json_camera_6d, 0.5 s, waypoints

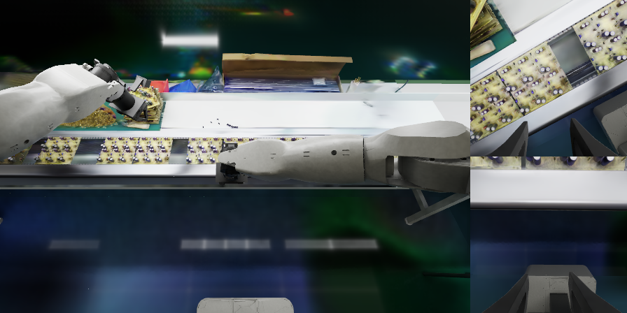R -13 77 832, -2 30 95, 100 0 2, 36. L -333 -142 819, 12 32 94, 87 42 -26, 37. Base. Head 0 58. Camera 861, 0 -54 -84
{"right": {"position": [-0.013, 0.077, 0.832], "rotation": [-0.005, -0.955, 0.297, 1.000, 0.000, 0.020], "gripper": 0.036}, "left": {"position": [-0.333, -0.142, 0.819], "rotation": [0.479, -0.849, 0.224, 0.869, 0.422, -0.258], "gripper": 0.037}, "base": [0.000, 0.000, 0.000], "head": [0.000, 1.010]}

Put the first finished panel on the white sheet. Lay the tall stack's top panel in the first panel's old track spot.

{"right": {"position": [-0.013, 0.077, 0.832], "rotation": [-0.005, -0.955, 0.297, 1.000, 0.000, 0.018], "gripper": 0.037}, "left": {"position": [-0.333, -0.142, 0.819], "rotation": [0.478, -0.849, 0.224, 0.869, 0.422, -0.257], "gripper": 0.037}, "base": [0.024, -0.006, 0.000], "head": [0.000, 1.010]}
